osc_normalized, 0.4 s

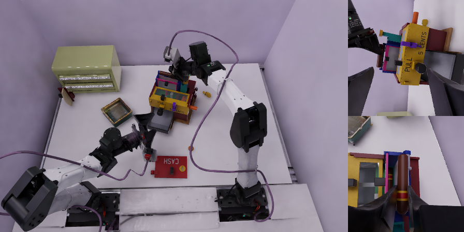R 492 -28 228, 41 76 -50, 91 -32 27, 16. L 264 53 189, 46 -88 -9, -30 -5 -95, 86. Camera -156 -6 958, 51 -3 -86, -4 -100 1

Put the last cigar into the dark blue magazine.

[0.000, -0.001, 0.005, -0.001, 0.006, 0.004, 1.00, 0.000, 0.000, 0.000, 0.000, 0.000, 0.000, -1.00]
